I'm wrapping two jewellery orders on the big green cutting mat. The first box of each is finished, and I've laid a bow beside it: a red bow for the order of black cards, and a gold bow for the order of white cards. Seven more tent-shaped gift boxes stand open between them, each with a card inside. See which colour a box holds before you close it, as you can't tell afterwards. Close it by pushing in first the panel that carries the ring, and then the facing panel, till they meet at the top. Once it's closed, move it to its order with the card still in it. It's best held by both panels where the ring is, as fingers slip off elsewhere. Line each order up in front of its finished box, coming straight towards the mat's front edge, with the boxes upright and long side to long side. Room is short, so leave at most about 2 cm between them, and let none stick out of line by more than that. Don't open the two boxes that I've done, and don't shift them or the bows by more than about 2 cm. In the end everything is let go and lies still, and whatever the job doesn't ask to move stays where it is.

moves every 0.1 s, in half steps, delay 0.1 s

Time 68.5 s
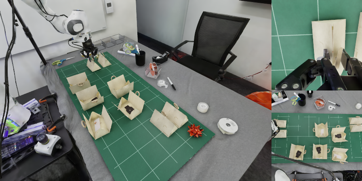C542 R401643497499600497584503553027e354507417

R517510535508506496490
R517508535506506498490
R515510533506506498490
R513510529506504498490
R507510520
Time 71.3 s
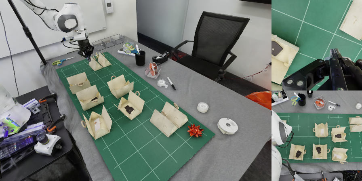C542 R407629468500600499549500587002e354489394

R481484311502400502500
R483486311502400500500
R485488313502400500500
R485492329504406500500
R484494345504414500500
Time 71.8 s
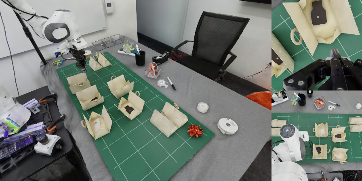C542 R407630436500600498491502600000e351482377

R483494375504428500500
R484494397504440500500
R485494425504460500500
R488494442504476500500
R490494458504486500500
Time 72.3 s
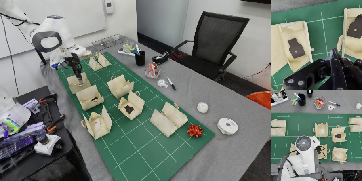C542 R406631416500600499457501590000e349480366

R491494468504490500500
R493492476502492500500
R493492482502492500500
R495490484502492500500
R493492484502494500500
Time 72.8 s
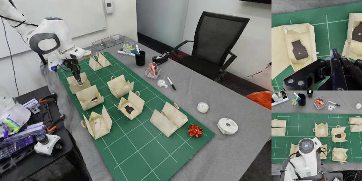C542 R406632413500600499454501589000e348480364

R493492484502494500500
R495492486
R494492490
R496494496
hold
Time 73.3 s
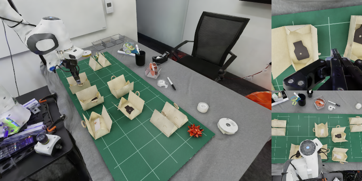C542 R405631412500600500452500588000e347479361

hold
hold
R502504500
R502504500
R502504500
R502504500
R502504500
R502504500
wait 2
R504500502
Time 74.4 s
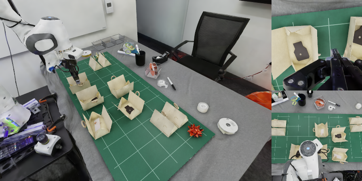C542 R405631411500600500452500588000e346479360

R504498502
hold
hold
hold
hold
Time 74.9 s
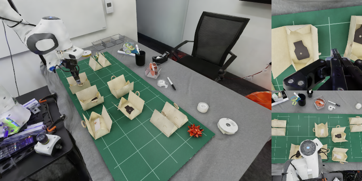C542 R405631411500600500452500588000e347479361

hold
R498514500
R498528502
R498546504
R500560508
R495556520
R493548528
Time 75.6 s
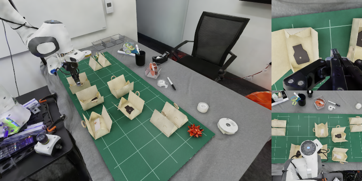C542 R404635411499600499452500588000e349480366

R486526542
R482508555
R478498563
R473494567506504496500
R469496565504504498500
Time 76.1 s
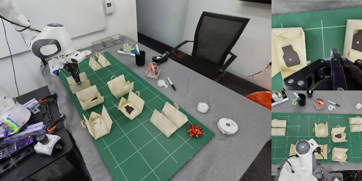C542 R401639417499600498450501586000e352482373

R467498565504506498500
R466502563502506498500
R466506563502506500500
R472508547502506500500
R483508531502506500500
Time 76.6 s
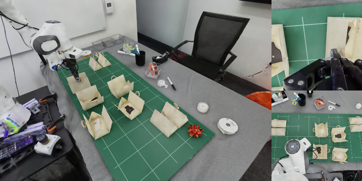C542 R396638428500600500449500586000e350482376

R489488518500506500500
R494470512502506500500
R489450516502506500500
R485434519
R462438555
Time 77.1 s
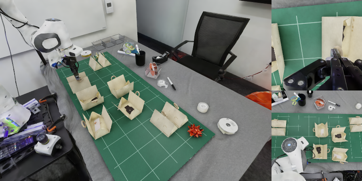C542 R395636431500600499450501587000e350482376

R441448590
R421472619
R415494633
R432524605
R453550576498506502500
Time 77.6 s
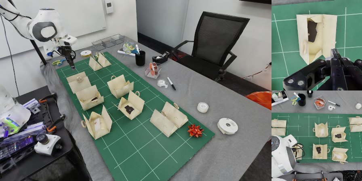C542 R385628448501600501449499586000e346481375

R476570541498508502500
R493578524500508500500
R499576516502506500500
R500570512504506500500
R506550498504506500500
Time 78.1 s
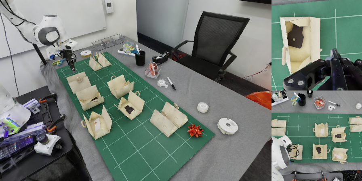C542 R381639453500600498450502587000e348485387

R515534485506504500500
R525514469506502498500
R532502457506502498500
R532496445506500498500
R530494439506500498500
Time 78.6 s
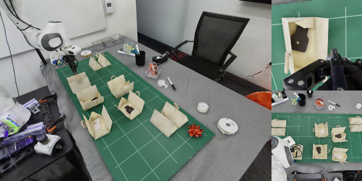C542 R385645448499600497452502587000e351487392

R531490435508500498500
R531488433508500498500
R518468453508500498500
R507450474508500498500
R496426490508500496500
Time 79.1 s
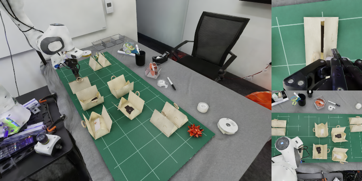C542 R391645438499600497452502587000e353486387

R490410494506500498500
R493412486504500498540
R497422478504502498540
R503448468502504498540
R507470462502504498540
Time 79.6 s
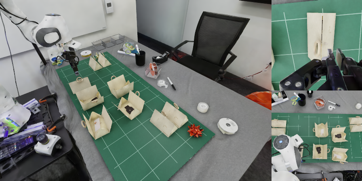C542 R393633439500600499450500587017e349482377

R509496464502504500540
R507512466502504500540
R503532476502502500534
R501548486502500498525
R500558494504500498516
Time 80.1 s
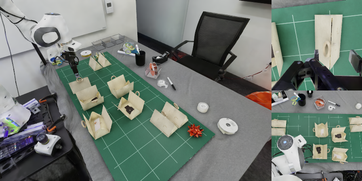C542 R395633434499600499452501588064e348481374

R502564498504500498507
R502556500
R500546504
R500532508
R502522510
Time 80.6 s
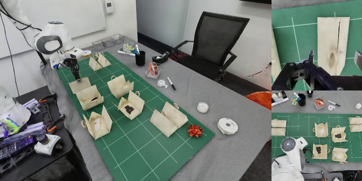C542 R394642432499600498452501587075e352484381

R504512512
R504506510506500498500
R504504510506500496500
R504502508506500496500
R504502508
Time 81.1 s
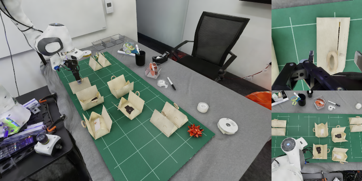C542 R394644432499600498451501587075e353485384

R500502504
hold
R498502496
R498500496
R498500496
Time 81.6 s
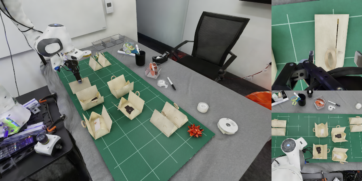C542 R395644433500600500451500587075e354485385

hold
hold
hold
hold
R500498500500500500460
R500498500500500500460
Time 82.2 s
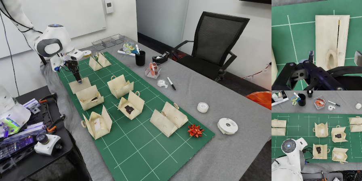C542 R395644433500600500451500587073e354485385

R500498500500500500460
R500498500500500500460
R500498500500500500460
R500498500500500500460
R500498500500500500468
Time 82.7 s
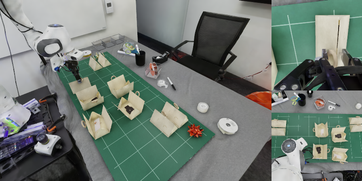C542 R395644433500600500451500587029e354485385

R500498500500500500475
R500498500500500500475
R500488500500500500475
R500478500
R508456490500506502490
R517434481498512502490
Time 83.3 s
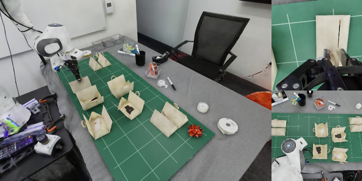C542 R395643434501600501451499587025e353484383

R532406461496522502490
R544382448496530502490
R565372428498538502490
R581368413498544500490
R602392396498548500490
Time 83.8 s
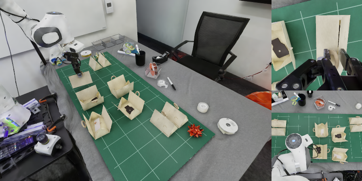C542 R403627428500600502464499593025e347480368

R616416386496550500490
R625448379496550502490
R631474377494550502490
R637492377492548504490
R639504379490548504490
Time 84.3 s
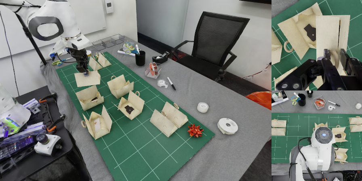C542 R425613407502600505494495600025e343479355

R643512379490546506490
R647518384490548506490
R649522384492546508490
R651522384492546508490
R651522384492544508490
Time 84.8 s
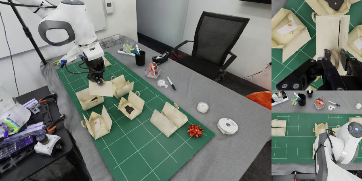C542 R450613385503600504525495597025e353481360

R653522384492544508490
R653522384494544508490
R655522384494544508490
R655524384494544508490
R655526386494544510490
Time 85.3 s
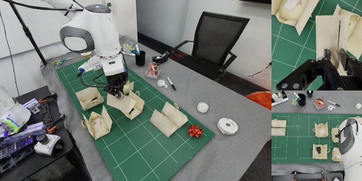C542 R475614362504600503552495585025e371488367

R654542390496544510490
R652556392496544508490
R623590419494542508490
R594618448494540508490
R561628482496534510490
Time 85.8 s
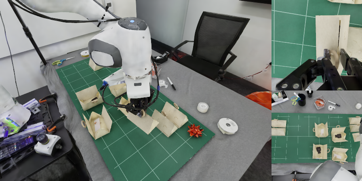C542 R498620341504600502573496568025e392502369

R540622504498530508490
R534598513498520506490
R534576513498512502490
R534554511498508500490
R534540511498506498490
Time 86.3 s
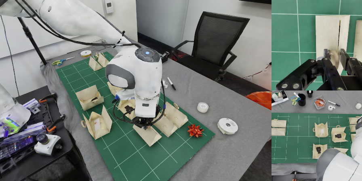C542 R502639340499600502581499559025e403516371

R530530509498506498490
R526524509498506500490
R522518507498506500490
R518516507498506500490
R516514507
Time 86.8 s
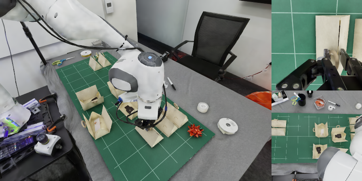C542 R504642340500600502581499558025e405519371

R514514507
R514514507
R512512504
R510510502
R506506500
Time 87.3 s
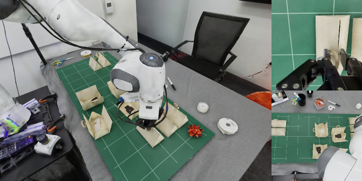C542 R506644341500600501582499557025e405520371

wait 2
R496500500
R494500500
R494500500
R494500500
R494500500
R494500500
R494500500
R494500500
R494500500
R494500500
R494500500
R494500500
R494500500
R494500500
R496500500
R496498500500498502521
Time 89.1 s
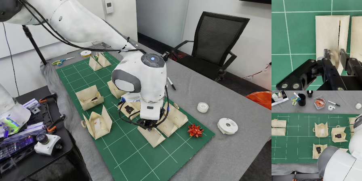C542 R507644341501600501583499556025e406521371

R496498500500498502521
R496484500500498502521
R500466500500500498513
R506430504500498498500
R504398508
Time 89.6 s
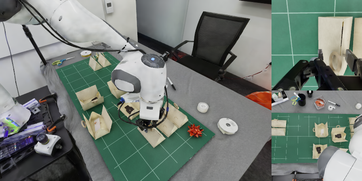C542 R505644341499600501582501557046e405520371

R498388556500496498500
R490392602
R482426649500494498460
R475460673498492498460
R473488677496492498460
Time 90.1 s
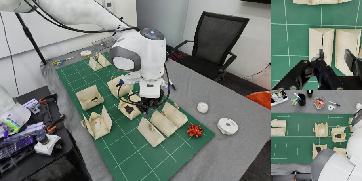C542 R505629355499600502580499560038e399512375

R473502671496494498468
R482506649498494496477
R491504632498494494487
R500502600498496492500
R507500580498498492500
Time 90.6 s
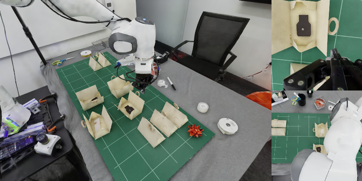C542 R499630387496600501575502566000e394510386

R512500556498500492500
R516500543498502492500
R519500529498504492500
R521500523498504490500
R523500515498502490500
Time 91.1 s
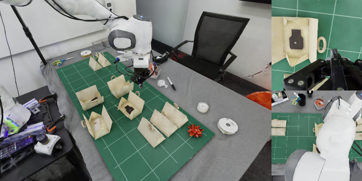C542 R496631397496600501574502567000e393511389

R524500511498502492500
R524500507498502492500
R524500507498502492500
R524500507498502492500
R524498507498502492500
R520500507498502494500
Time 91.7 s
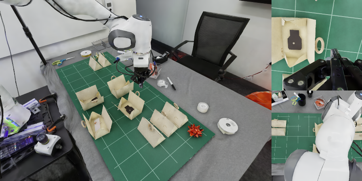C542 R497631398497600501575501567000e393511389

R516500505
R512500502
R508500500
R506498498
R502498496
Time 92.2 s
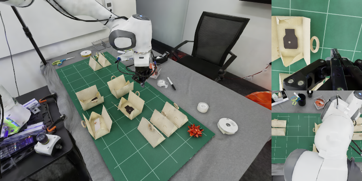C542 R499631399500600501575500566000e393512390

R500498496
hold
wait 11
R496514500
R498528500
R498546500
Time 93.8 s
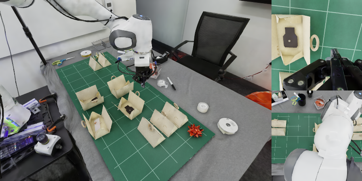C542 R500631399500600500575500566000e393512390

R498558502
R494554496
R492542492504500494500
R479522481504500494500
R465504473506498494500
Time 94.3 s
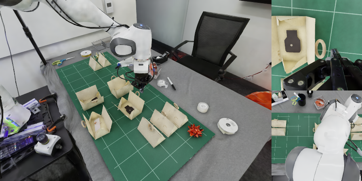C542 R497640396498600498576503565000e395515391

R453492466506496494500
R446480460506496494500
R440476458506496496500
R436476457506496496500
R434482457506496496500
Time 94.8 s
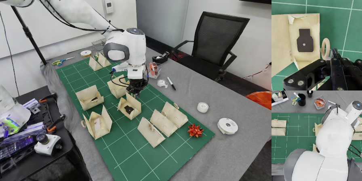C542 R490641389498600498577503564000e392511389

R432488459506494494500
R447490472504494494500
R462488487504494494500
R478470497504494494500
R488452502504494494500
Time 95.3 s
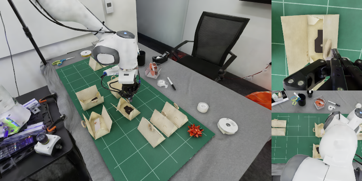C542 R482641382497600499577503564000e388505386

R486436497504494494500
R480428493502494496500
R451436470502494498500
R424448449
R402468436
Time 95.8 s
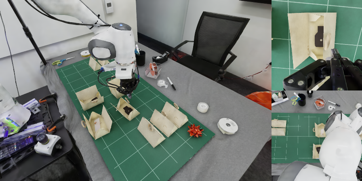C542 R481632380500600499577500564000e383499384

R395480432
R408490442502494496500
R424496455502492494500
R443496472502492494500
R459496482502492494500
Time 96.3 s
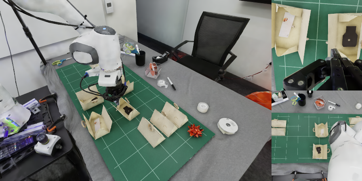C542 R466631368497600500578502563000e376492377

R474492489502492494500
R482492493500492494500
R490490496500492492500
R494490498500492492500
R496488498500492494500
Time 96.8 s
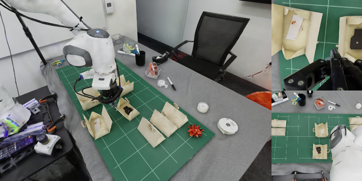C542 R462632366497600500578502563000e374490375

R498488500500492494500
R498488500500492494500
R498488500500492494500
R498490500500492494500
R498492502502494496500
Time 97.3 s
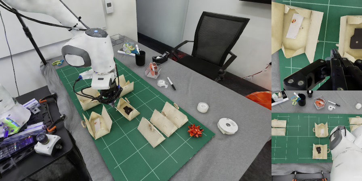C542 R462631365499600500577501564000e373490374

R498496502
hold
hold
R502504500
R502504500
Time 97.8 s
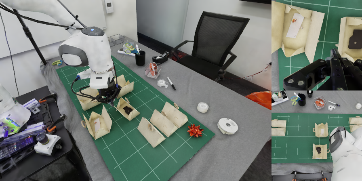C542 R461630366500600501575499566000e372489373

R502504500
R502504500
R504504500
R504504498
R504504498
R504502498
R504502498
R504502498
R504502500
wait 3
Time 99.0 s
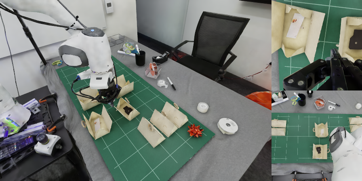C542 R461631365500600501575499566000e372489373

hold
hold
hold
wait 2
R496516500
R494532498
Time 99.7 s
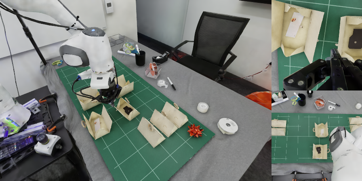C542 R461631365500600501575499566000e373489373

R494552496
R496566496
R500568498
R504566500
R512546502
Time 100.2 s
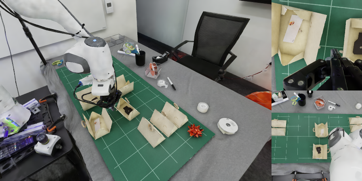C542 R460640366500600501576499565000e378493376

R516528505
R533510519
R547498534
R558494544
R560496552
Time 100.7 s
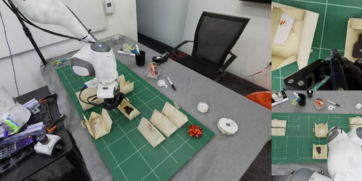C542 R465644368501600501575499567000e383497379

R558500554
R558502554
R539486538498504504500
R519468521498504504500
R504442508498504504500
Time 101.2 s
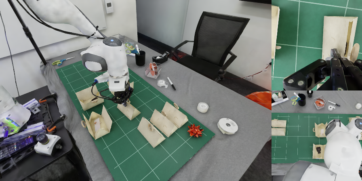C542 R475643377502600502574497567000e386500382

R494420500498504506500
R490416502498504506540
R488420508498504504540
R487442514498504504540
R487462518498502504540
